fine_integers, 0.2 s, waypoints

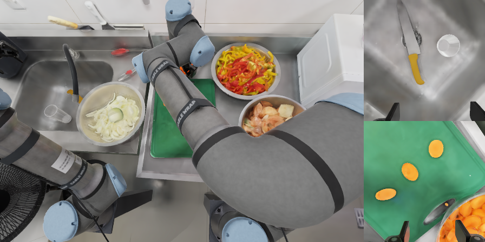R 600 -54 362, 0 0 -100, 60 80 0, 60. L 573 712 408, 0 0 -100, -67 74 0, 88. Camera 152 -118 1020, 32 7 -94, 8 -100 -5
60032,-5431,36211,9914,29800,11,6006,57275,71152,40781,11253,-29309,53,8760

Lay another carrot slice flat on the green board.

60835,-4091,39588,10317,29664,9,6062,57277,71141,40767,11251,-29323,44,8760
